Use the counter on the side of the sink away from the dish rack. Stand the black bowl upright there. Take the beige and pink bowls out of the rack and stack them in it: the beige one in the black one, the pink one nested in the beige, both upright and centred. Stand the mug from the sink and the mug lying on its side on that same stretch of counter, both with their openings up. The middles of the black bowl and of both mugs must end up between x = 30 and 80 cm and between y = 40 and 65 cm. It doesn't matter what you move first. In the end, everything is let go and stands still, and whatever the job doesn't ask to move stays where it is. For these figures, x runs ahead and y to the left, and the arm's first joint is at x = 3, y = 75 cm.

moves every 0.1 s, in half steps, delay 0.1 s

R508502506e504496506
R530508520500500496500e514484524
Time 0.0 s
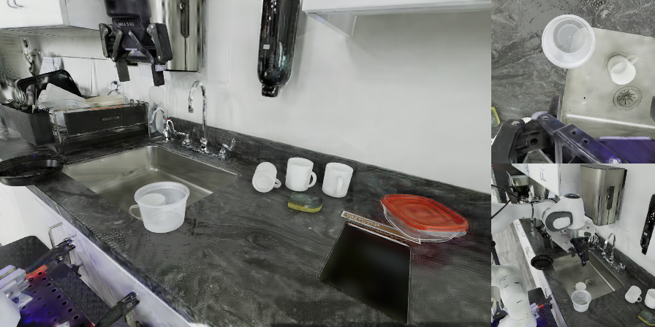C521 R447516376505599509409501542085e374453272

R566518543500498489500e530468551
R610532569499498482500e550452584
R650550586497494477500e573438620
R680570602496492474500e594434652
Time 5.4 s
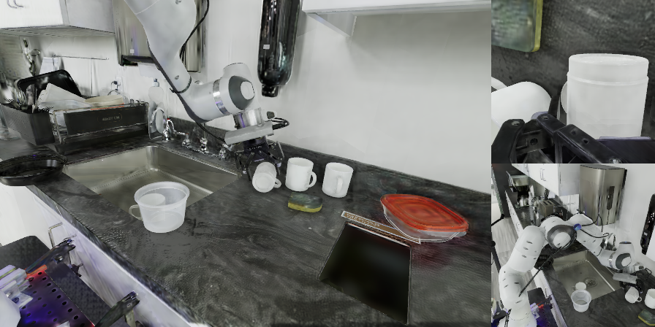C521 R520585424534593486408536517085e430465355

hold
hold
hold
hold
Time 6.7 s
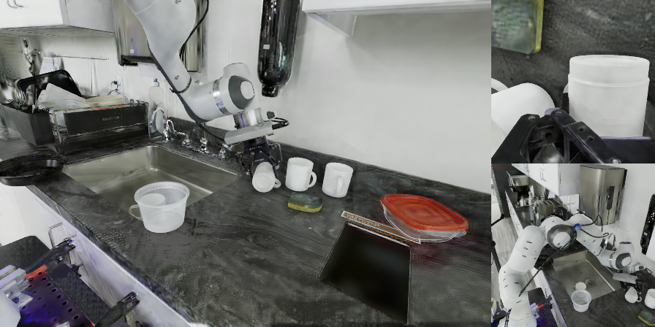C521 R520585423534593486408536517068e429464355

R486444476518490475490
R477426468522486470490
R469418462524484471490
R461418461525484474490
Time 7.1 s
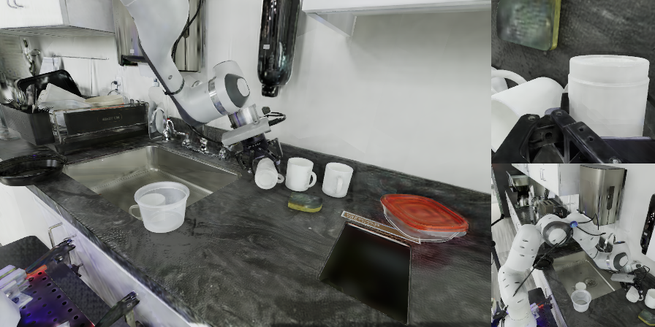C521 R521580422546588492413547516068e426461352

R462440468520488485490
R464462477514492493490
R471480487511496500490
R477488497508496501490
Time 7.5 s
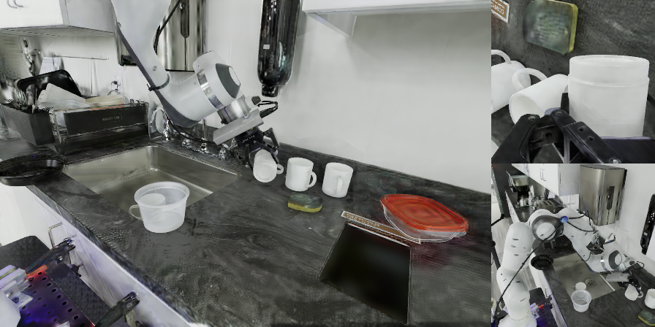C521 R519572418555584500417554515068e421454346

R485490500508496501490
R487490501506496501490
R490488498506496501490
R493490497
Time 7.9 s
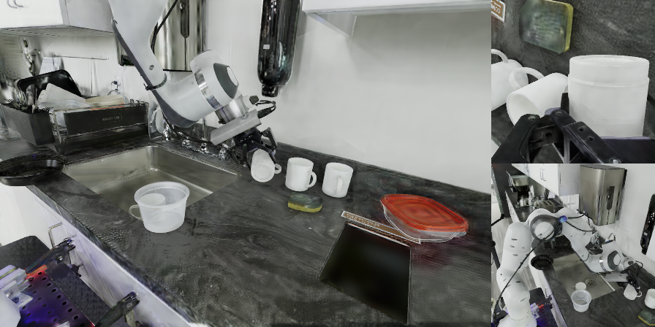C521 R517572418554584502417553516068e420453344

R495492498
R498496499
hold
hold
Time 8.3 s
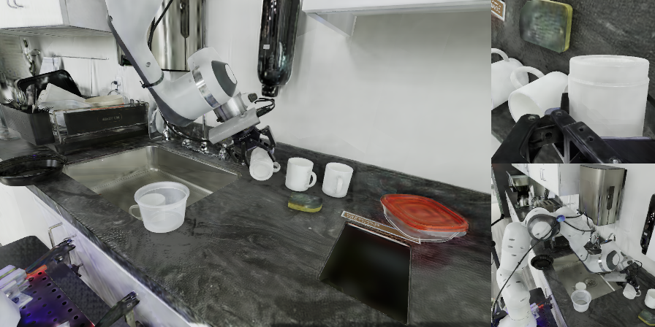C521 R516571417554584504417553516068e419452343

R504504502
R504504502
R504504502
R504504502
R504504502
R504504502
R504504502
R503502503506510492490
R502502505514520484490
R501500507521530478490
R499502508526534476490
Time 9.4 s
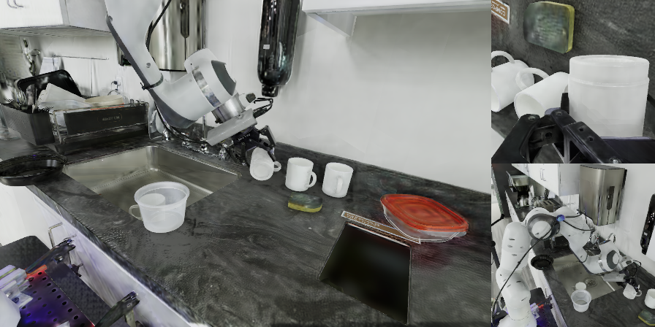C521 R517570417558581504420556522068e419452344

R499500508528536475490
R499500506529538474490
R500498504530540472490
R502496501528540471490
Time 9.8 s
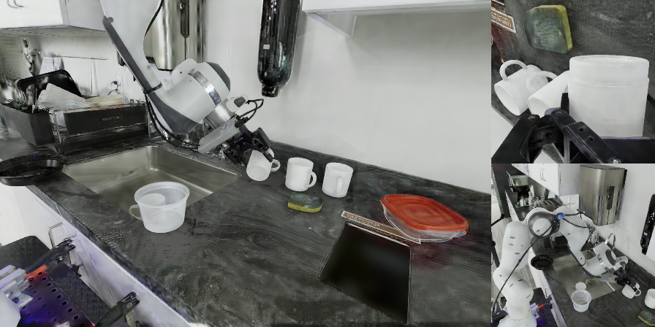C521 R516571419568573504433561543068e415453347

R504492500527540468490
R504490500527540468490
R507488499530540467490
R507486499531538466490
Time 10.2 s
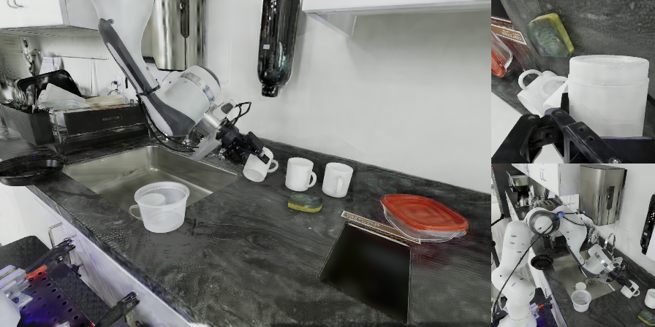C521 R515571419578563501451560563068e412455351

R506486496531538466490
R506486496532536464490
R504486495532536464490
R504486495530534463490
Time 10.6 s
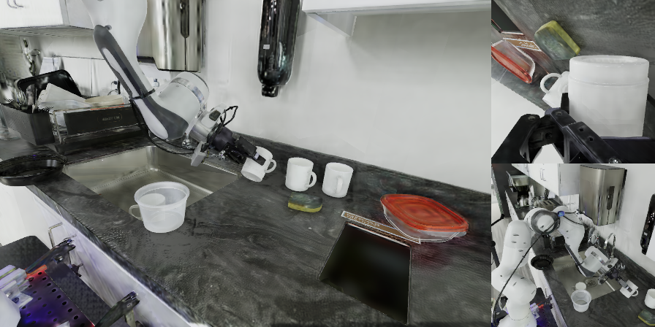C521 R514571418586551495472554579068e408456355

R502486496531534461490
R502484496531532461490
R501484498532532462490
R499486497532532462490
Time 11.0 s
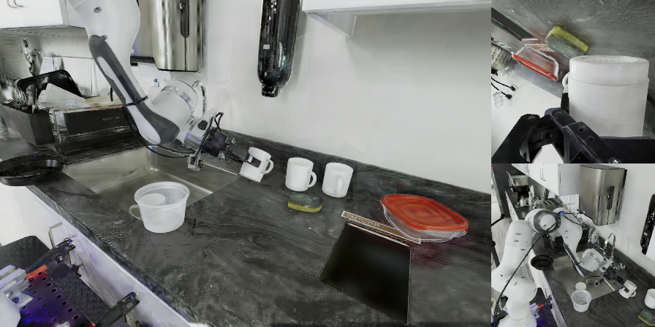C521 R513570417592537487496541591068e404460360

R497488497532532462490
R494490495532532462490
R490492493533532460490
R488492492533532460490
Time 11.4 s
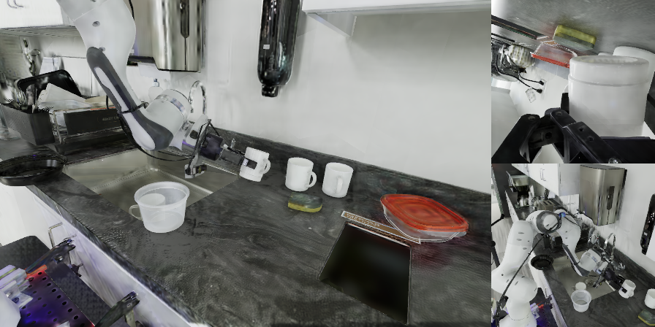C521 R512569416595524480514523596068e401465366

R489506491532530462490
R487518490530528463490
R492530492521522472490
R495534496511516481490
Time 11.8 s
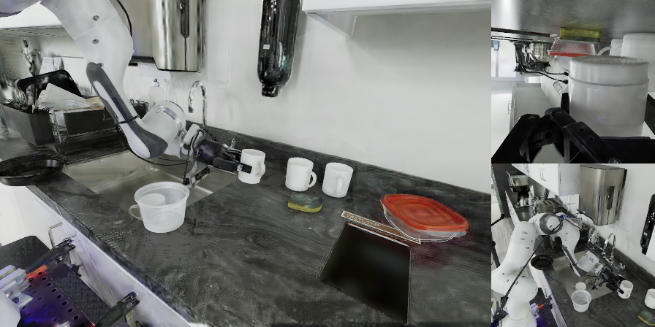C521 R510571414595514473526506596068e398470371

R499530497506512487490
R499522497502510490490
R497516497501510494490
R497508497501510494490
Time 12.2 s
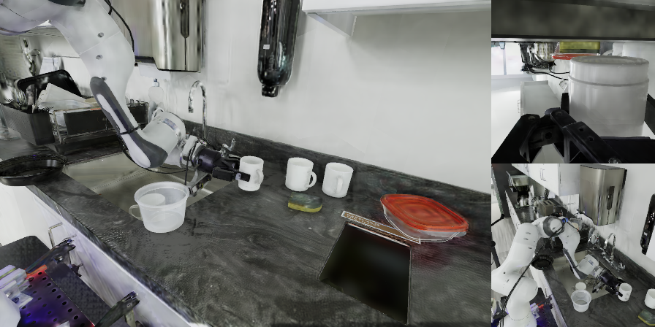C521 R510576414595511472528501596068e397476376

R496508494500510496490
R496510494500510496490
R497514492500510496490
R497514492500510496490e495524515
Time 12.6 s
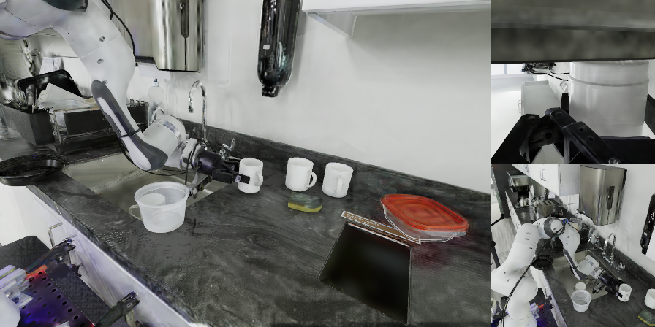C521 R510578415595510472529500596068e397478377

R499510493497508497490e494522513
R498504495497508497490
R498502495499508497490
R496502494499508497490
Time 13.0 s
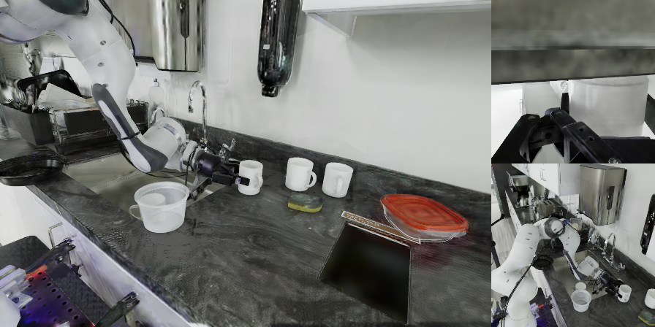C521 R510579415595510471529500596068e396480378

R496502494499508497490
R496502494497506497490
R498502495
R497502497
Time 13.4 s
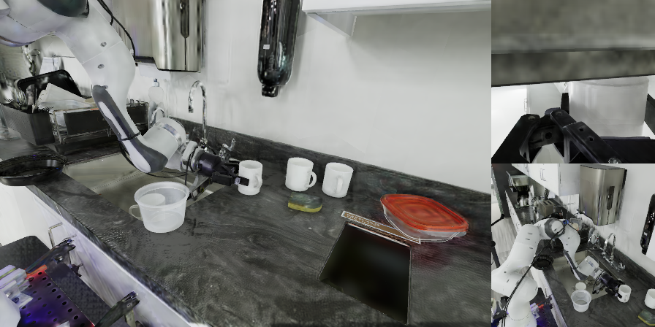C521 R510579414595509469531499595068e396481379

R499502497
hold
hold
hold
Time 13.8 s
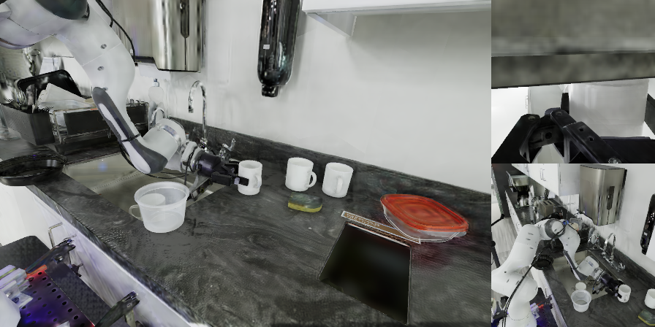C521 R509579414594508468532500595068e396482379

hold
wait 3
R499502497501500503518
R499502497501500503518
R499502497501500503518
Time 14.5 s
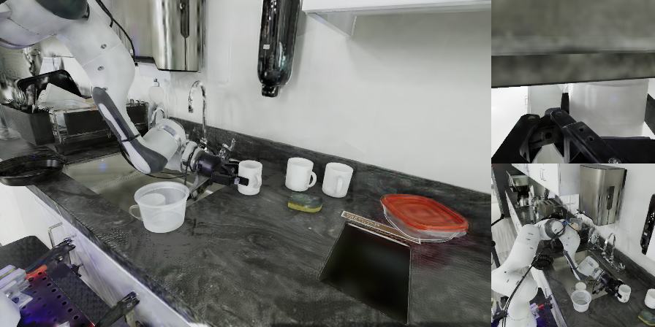C521 R509579414594508468532501595071e396482379

R501500498501500503512
R485478504
R469454510
R444420519
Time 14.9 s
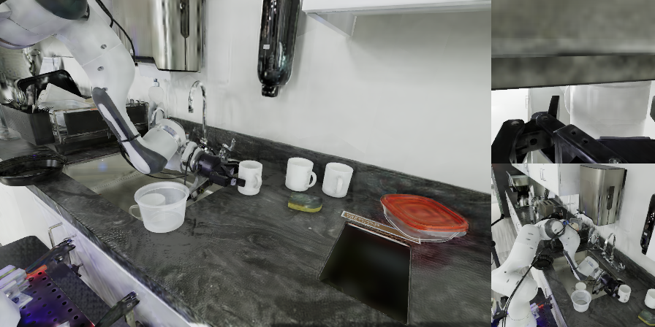C521 R509579414594508468532501595086e395480378

R421388524e458418442
R417382520e459414436
R423388511
R447424496
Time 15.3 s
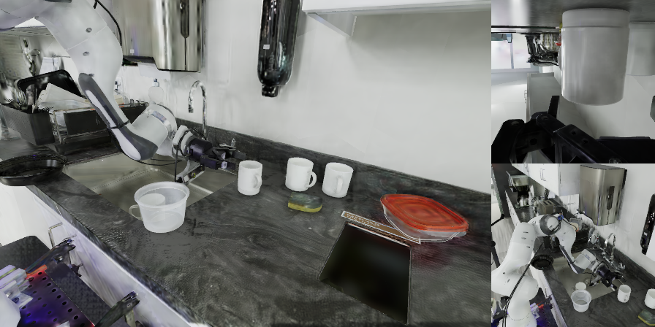C521 R500567420594508468532501595086e391475374

R473454488
R490476483
R497484483
R497486488
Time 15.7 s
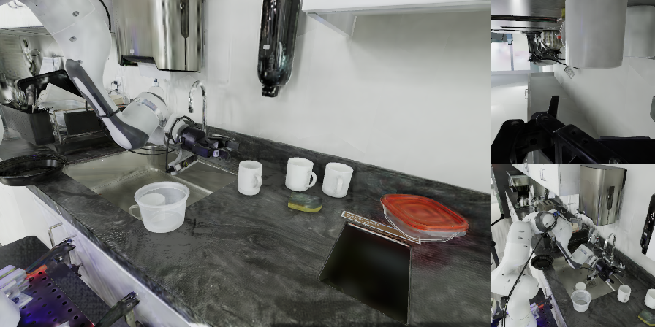C521 R496561420594509468532501595086e389469370

R495484491
R494484493
R495486496
R496490498
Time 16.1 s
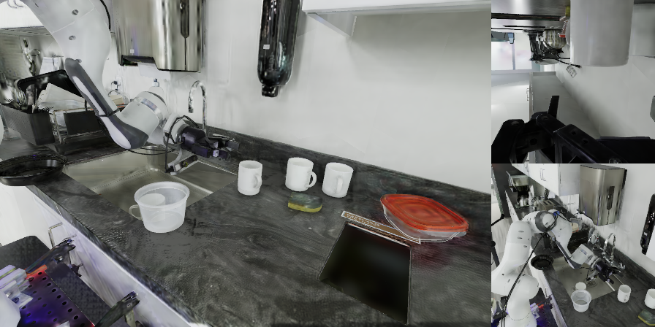C521 R496560419594509467533501594086e389469369

R497494501
hold
hold
hold
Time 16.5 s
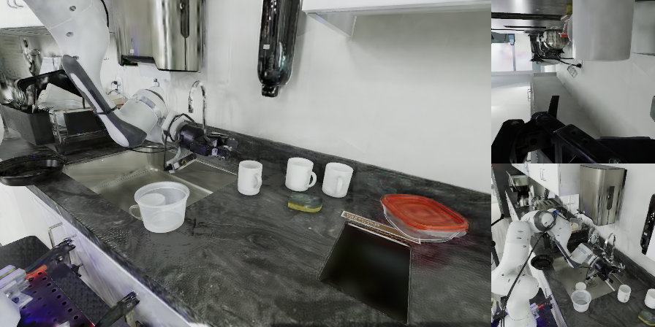C521 R495559418594509467533500594086e389467368

R503500503
R503500503
R503500503
R503500503
R503500503
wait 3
R481512503499494513500
R461520504498488525500
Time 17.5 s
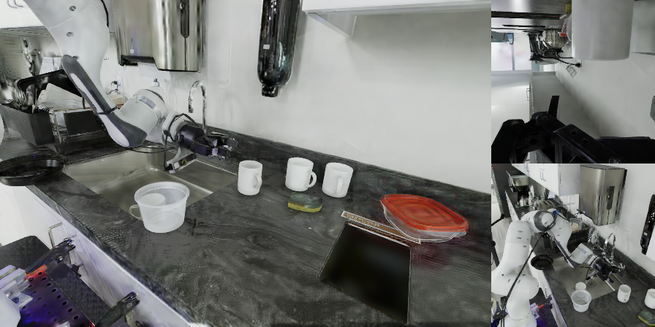C521 R495559419594509468532501595086e389466367

R440530506498484539500
R423534505500480550500
R416532502502480555500
R411532498502480560500
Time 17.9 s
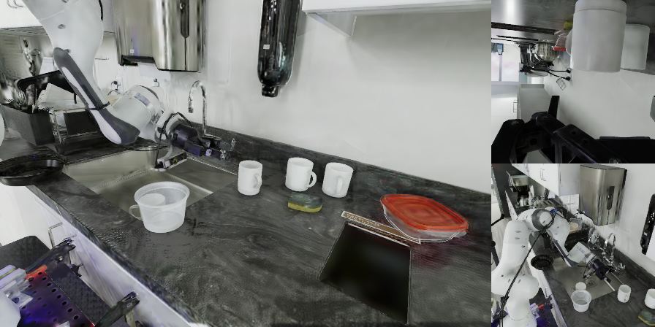C521 R488563421594521474525508597086e389463363

R409532497503480563500
R408534494503480563500
R407536493501482562500
R407536493501482562500
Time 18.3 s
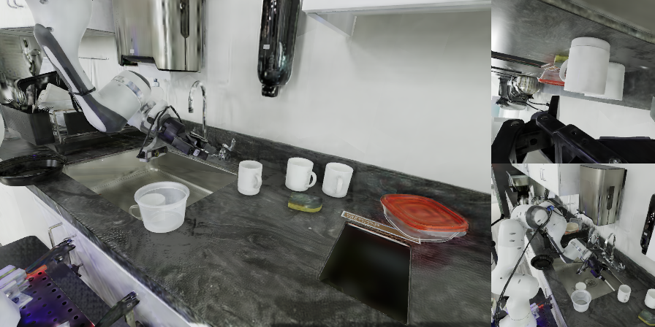C521 R477567422588544484511515598086e392454353

R408536494501482562500
R409534497502482560500
R411532498502482560500
R410530499502482560500
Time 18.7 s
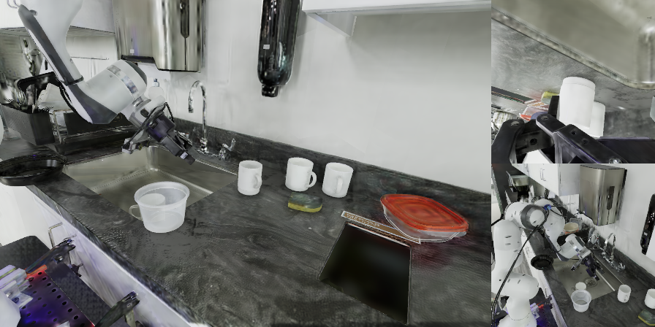C521 R465573422575566491496518598086e396449344

R410528501503482558500
R409526503503482558500
R411526504503482558500
R412524505502482555500
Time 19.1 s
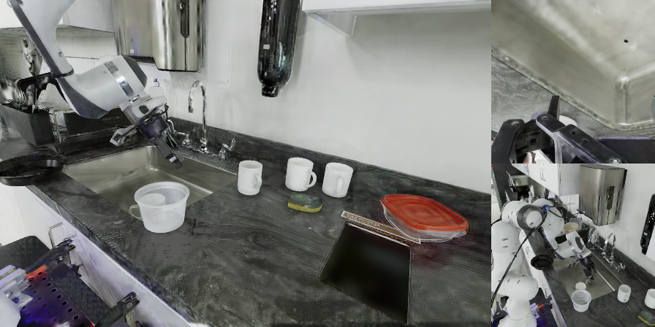C521 R453578423555583495482518597086e398447339

R414524506502484555500
R416522506502484554500
R439514508504488539500
R447510507506490536500
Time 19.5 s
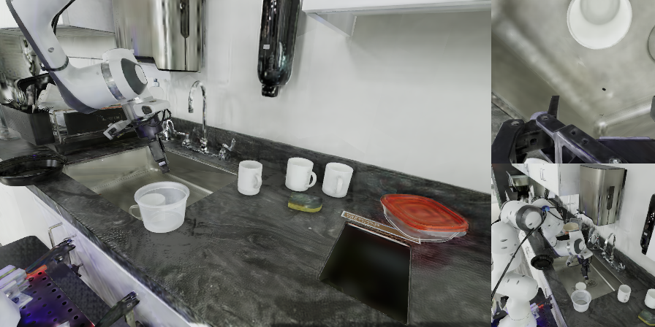C521 R441583423532595497468514594086e399446337

R451510507505492533500
R450510508505492533500
R463506510506496525500
R469504510506496520500
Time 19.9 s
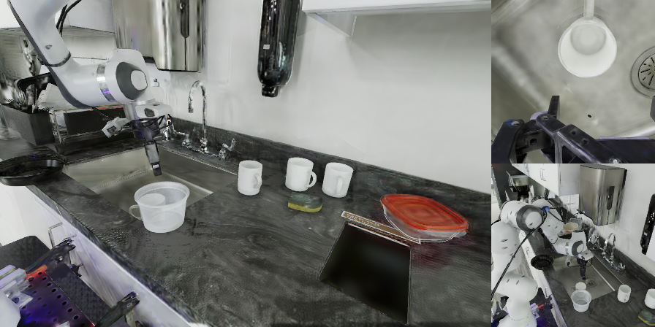C521 R433585423517599497461509591086e399446337

R476504509507498518500
R476506509505500518500
R481506509506500516500
R481506509504500515500
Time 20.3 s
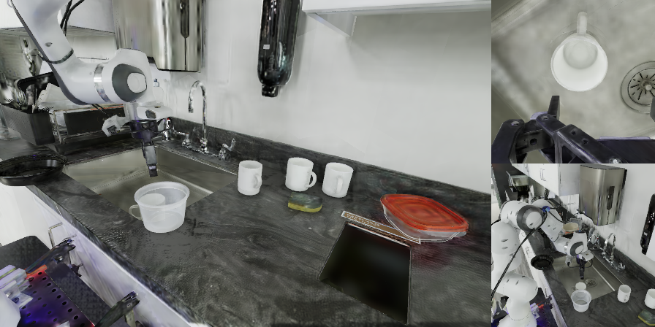C521 R429586423508600498456505590086e399446337

R481508509504500515500
R483508510502502514500
R490506509502504510500
R494506508501504507500
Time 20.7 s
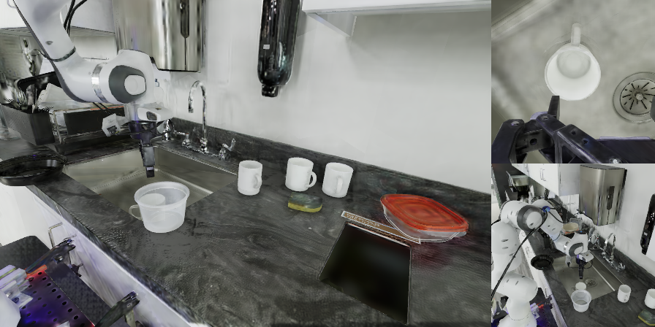C521 R426587423503600499454502589086e399446337

R499504508502506505500
R499504508502506505500
R501504507502506505500
R501504507503506503500
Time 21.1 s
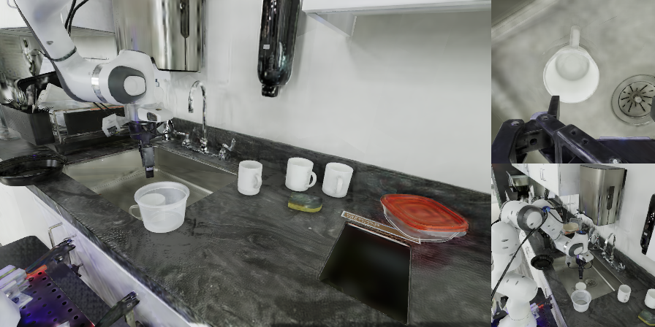C521 R426587423501600499454502589086e399446337

R503502508501506503500
R503502508
R500500509
R500500509
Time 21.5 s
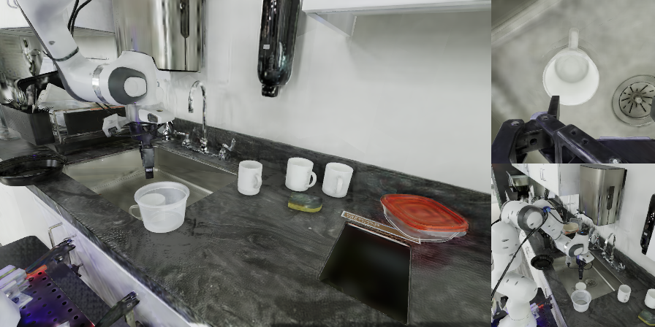C521 R426587423500600499456501590086e400446338

R501500507
R502500505
hold
hold
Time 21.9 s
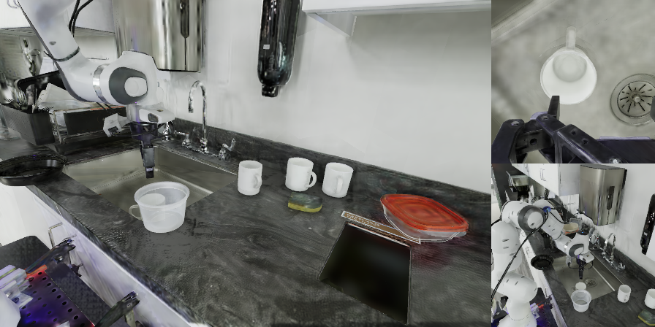C521 R426587424500600499456500590086e400446338

hold
hold
hold
R500520500500500500460
R500542500501500498460
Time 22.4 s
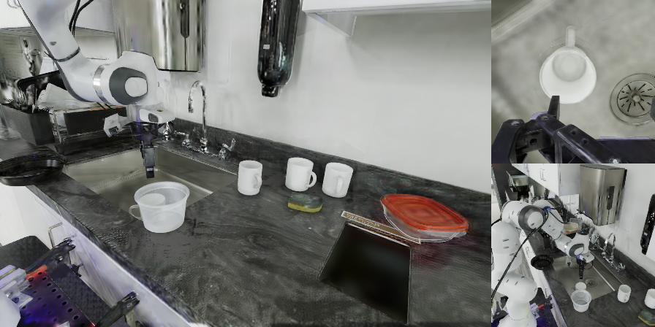C521 R426587424500600499456500590083e399447340

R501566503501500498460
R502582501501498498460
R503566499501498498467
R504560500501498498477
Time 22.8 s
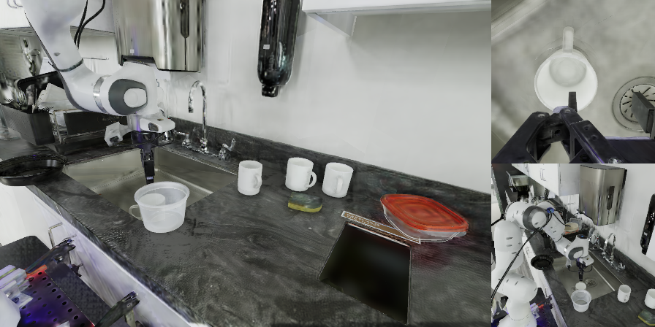C521 R426597424500600499457501590046e399450345

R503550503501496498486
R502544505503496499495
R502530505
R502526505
